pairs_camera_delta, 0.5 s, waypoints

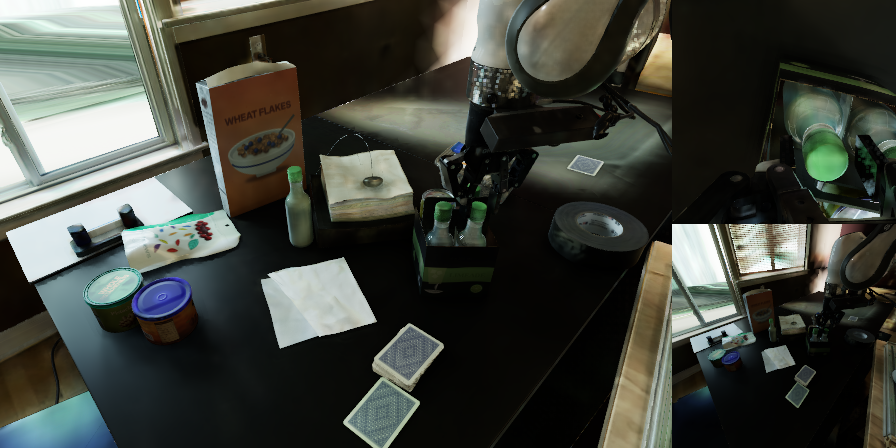R 216 -25 643, 3 80 59, -98 15 -15, 41. Camera 534, -3 -80 -59

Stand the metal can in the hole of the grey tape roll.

position x=-15 y=-46 z=-11 rotation rx=-0.5 ry=-3.4 rz=-2.4 grip=+24
